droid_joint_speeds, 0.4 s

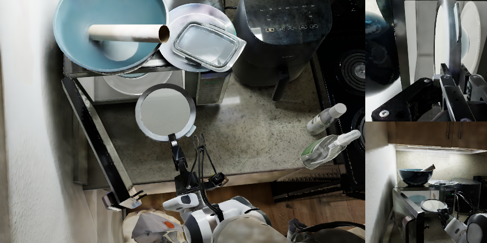R joints 30 22 2 -144 -145 100 82, 576 196 172, 100 -4 0, 0 -1 -100, 15. Camera 342 252 1126, 27 -10 -96, -34 -94 0

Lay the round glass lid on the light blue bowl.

[-0.07, 0.19, -0.05, 0.41, -0.10, 0.22, -0.07, 1.00]
